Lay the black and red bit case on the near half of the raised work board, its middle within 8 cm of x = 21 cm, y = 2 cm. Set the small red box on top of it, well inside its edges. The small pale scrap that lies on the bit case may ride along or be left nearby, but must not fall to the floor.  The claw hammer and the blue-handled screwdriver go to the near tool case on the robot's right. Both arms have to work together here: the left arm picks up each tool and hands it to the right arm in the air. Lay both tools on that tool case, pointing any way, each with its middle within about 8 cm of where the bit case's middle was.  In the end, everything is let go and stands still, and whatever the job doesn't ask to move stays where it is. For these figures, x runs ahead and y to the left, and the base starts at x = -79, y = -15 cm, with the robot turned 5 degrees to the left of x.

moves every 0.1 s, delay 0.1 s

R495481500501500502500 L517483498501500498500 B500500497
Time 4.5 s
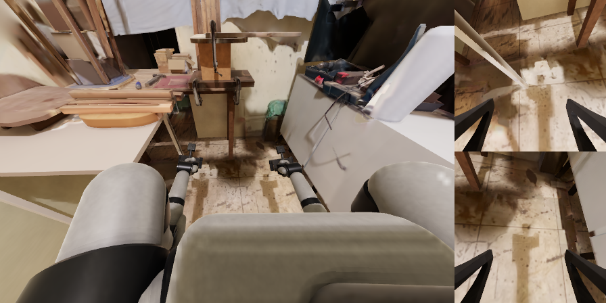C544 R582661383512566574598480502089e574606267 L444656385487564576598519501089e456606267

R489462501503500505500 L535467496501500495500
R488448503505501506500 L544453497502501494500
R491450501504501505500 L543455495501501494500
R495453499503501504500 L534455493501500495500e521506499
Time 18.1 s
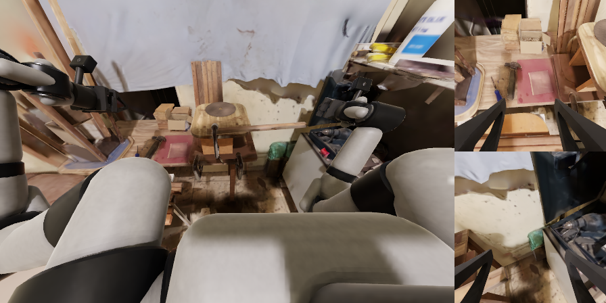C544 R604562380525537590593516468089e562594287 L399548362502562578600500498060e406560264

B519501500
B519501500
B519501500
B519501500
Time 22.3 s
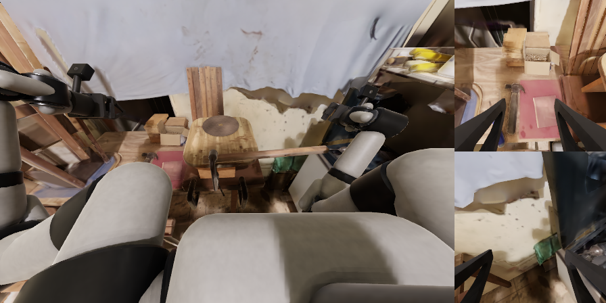C545 R619570377526538589589526463089e566595284 L400555353498564577600500503060e412564254

R529519497502505508500 L490518490499497499500e499503480
R528518496502506509500 L489520489498497501500
R528515496503506508500 L488520489499497501500
R528514495504506508500e503497501 L490519489499497500500
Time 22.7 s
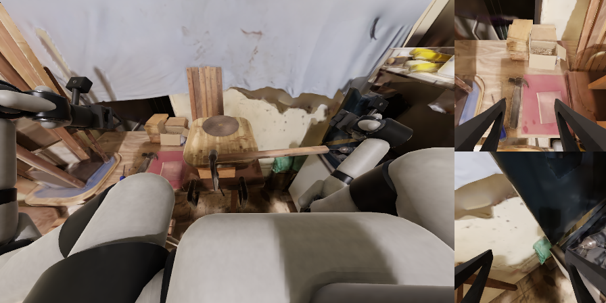C545 R631579375529539587582537456089e566595284 L396562349495564576600500507060e412567248

R528515494503507507500e504497501 L492519489499497499500
R531516490502509507500 L491519489499497499500e502504484
R531513489503509506500 L491519490499497500500e501503483
R529512488503509506500 L492520489498497500488
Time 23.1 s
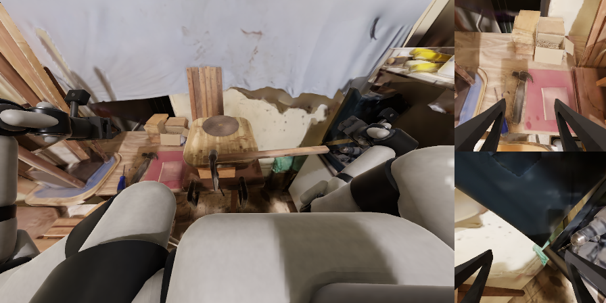C545 R641585372533539586574546450089e566594285 L393569346493565576599499510060e414570243

R526514488503508507500 L490519489498496500488
R527513486503509506500 L489518489499496500494
R527512483502511505500 L489519489499496500500
R524511481502511505500 L489520489499496500500
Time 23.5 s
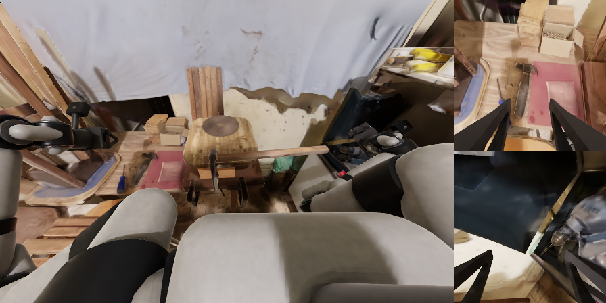C545 R653591366541539582563554443089e566592287 L389576342489567573599499515047e415572238

R523511480502512504500 L490520489499496500500
R522511477501513503500 L491520489499496499500
R520512475499513503500 L491520489500496499500e504504485
R517512472498513502500 L490521489500496500500e505504485
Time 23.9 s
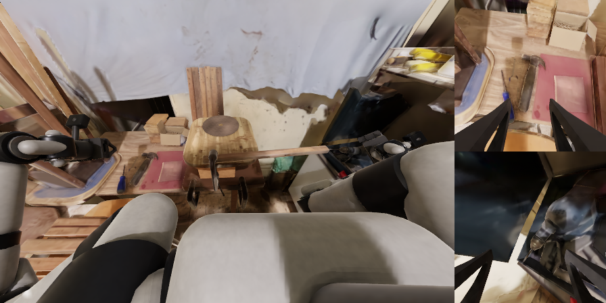C545 R662596357552540575549558435089e564591288 L386584338486568572598499520047e417575234

R515511470497514501500 L491525487498496500500
R511512468494514500500 L490525488498495500500
R509509466493514499500 L489527487498495499500
R505507465490514498500 L489530485498494499500
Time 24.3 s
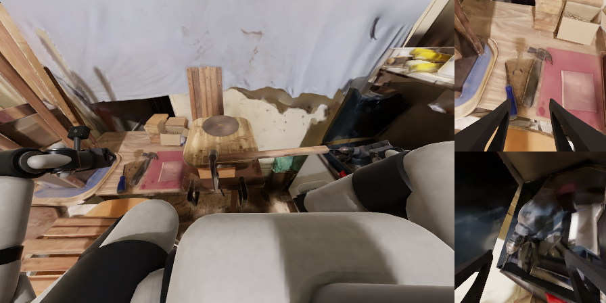C545 R668602345565545560534554423089e560590289 L382594333482569570597499526047e419578228

R502511462487514498500e482495507 L488530485498494500500
R497513464485511499500e481493508 L489533484498494500500
R493510468486509500500 L488533484498493500500e515517494
R491505473485507501500 L488534484498493499500e516519496
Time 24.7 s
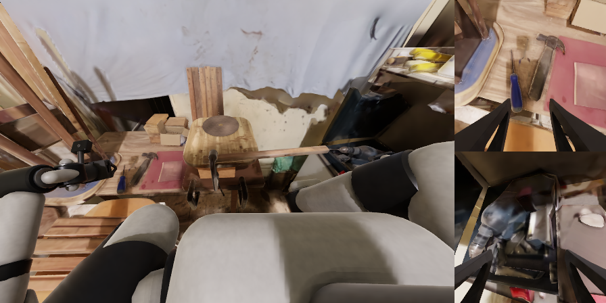C545 R668607330575554539520537409089e554589290 L377607327475571566594501534047e423581225

R489507472483507502500 L492533487499494498500
R492507482489504502500e489491508 L496516495500497499500
R492506485490502502500e489489510 L496515494500496499500
R491503488491501503500 L495518492500496500500
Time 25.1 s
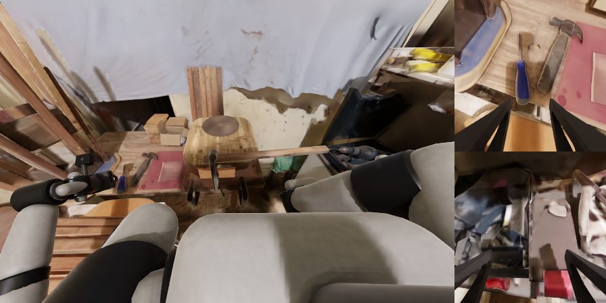C545 R665611321576561523514520403089e551589291 L376615324474572564592499538047e426586224

R490503490491501503500 L494522491499495500500
R496500490494502501500 L495514493499497500500e510511502
R496501490494501501500e495493506 L496510495500498500500e510511504
R495502490494501502500e494492507 L499509498500498499500
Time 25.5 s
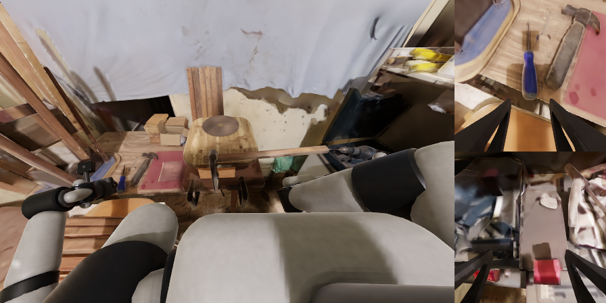C545 R662612317574566514512508401089e549587292 L373623320470573561590500544047e429589223

R494501495496500502500 L500509498
R496500497496500501500 L499506499500498500500
R497500494495500501500 L497506498
R497500493496500501500e497495504 L498508498500498500500
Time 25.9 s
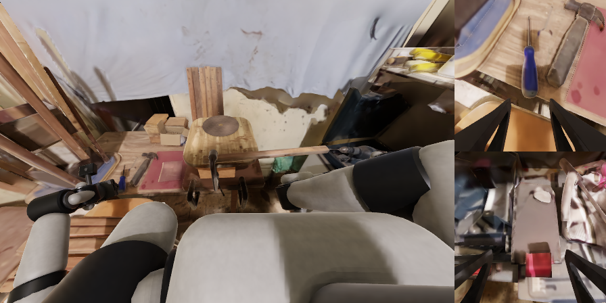C545 R660614316572569512512504401089e547586294 L373626320470574560589499545047e431590223

R497500492496501501500e496494504 L497507497e507506503
R497499496497501501500 L498507497500498500500e508507503
R499497499 L501503500
R500497499 L502500502
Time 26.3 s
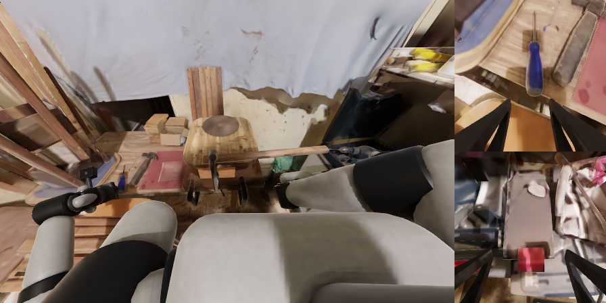C545 R659615314571570508512500401089e547585294 L372628319468574560588500547047e433592223

R500498498
R500497499
R500497499
R500498499
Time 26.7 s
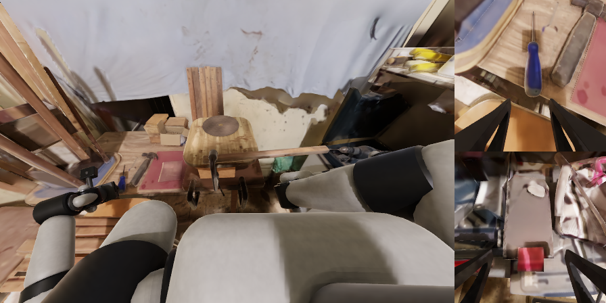C545 R659614314571570508512499401089e547585294 L372628319469574560588500547047e433592224

hold
R500498499
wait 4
R510509502500499500500 L497511506500501500500
R519519504500498500500 L494522513
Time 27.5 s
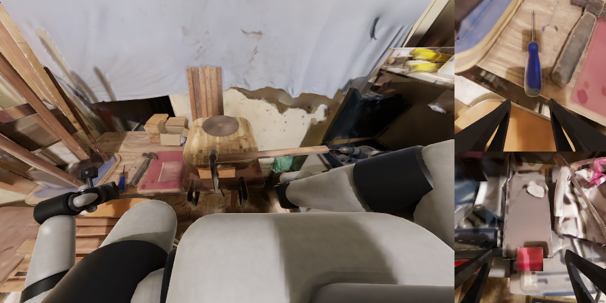C545 R660615314571570508512499401089e548585294 L372630320469574560588500547047e433592225

R524525503 L492525516
R523522500 L490518518
R518516500 L491510516
R514510502e511493504 L493506512
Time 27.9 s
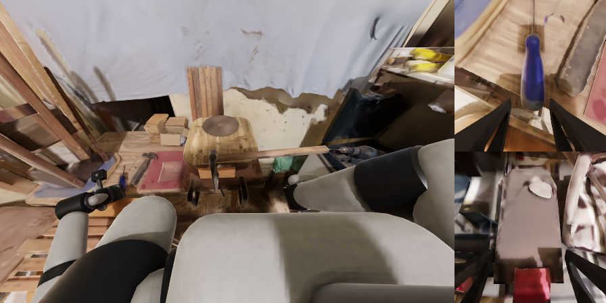C545 R667625315570571508513498401089e554586293 L370641325470575559588499547047e431592229

R510505501e507492506 L495502509
R507503503 L497500507
R504500503501499500460 L497498504501501500460
R503500501501499500460 L497497503501501500460
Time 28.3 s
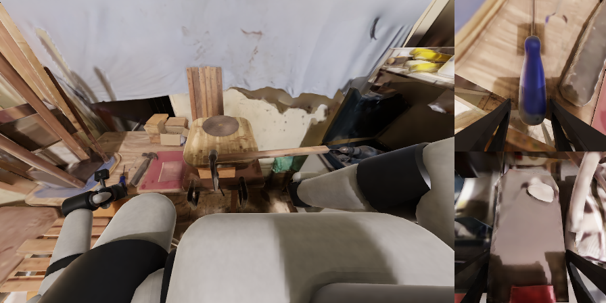C545 R670626315571570508513498401075e556585294 L369642327470575559589499546034e430592232

R502500501501499500460 L498497502501501501466
R502500501501499499460 L498497502501501501469
R502500500501500499460 L499497502501501501469
R502501500501500500460 L499497502500501501469
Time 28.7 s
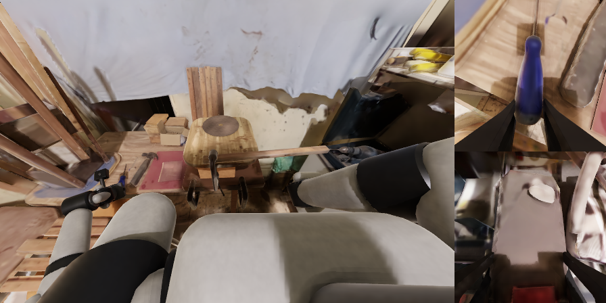C545 R670626315571570508513499401074e556585294 L369642327470574560589499546031e430592232

R502492500 L499490501
R501486500 L499484500
R498472501500498500490 L499472500
R497458500500496499490 L500462501
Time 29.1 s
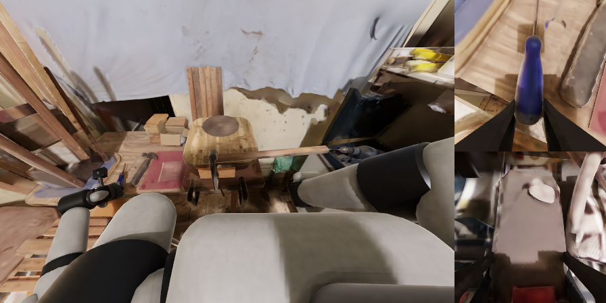C545 R668625314568573509514498401074e556585294 L368637327470575560589499546031e429591232

R501464502501497497490 L501474501
R504481501501500496490 L500491500
R503495499e499496503 L501501499
R503495500 L501501499
